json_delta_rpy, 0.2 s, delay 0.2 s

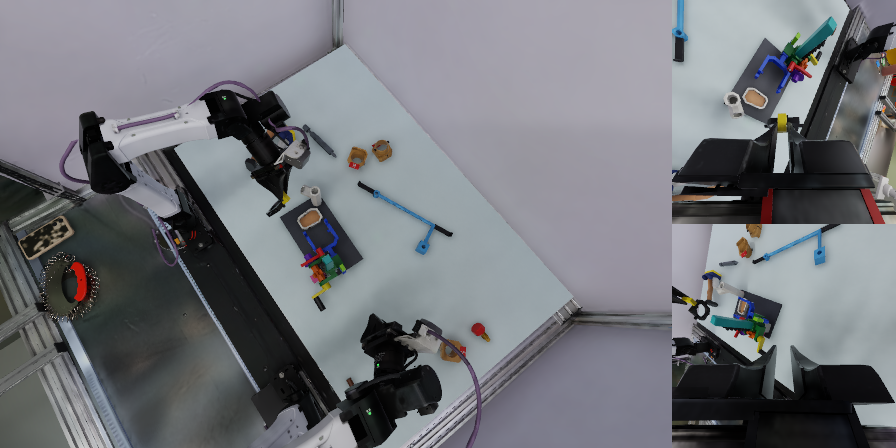R 280 -243 191, 59 57 -58, 35 -82 -46, 22. L 275 142 199, 7 -78 -63, -80 -41 43, 14. Camera 217 -169 955, 15 21 -97, 81 -59 0

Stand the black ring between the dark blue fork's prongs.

{"right": {"grip": 0.27}, "left": {"position": {"x": 10.3, "y": -17.4, "z": -4.0}, "rotation": {"roll": -5.9, "pitch": -10.5, "yaw": -5.5}, "grip": 0.00}}
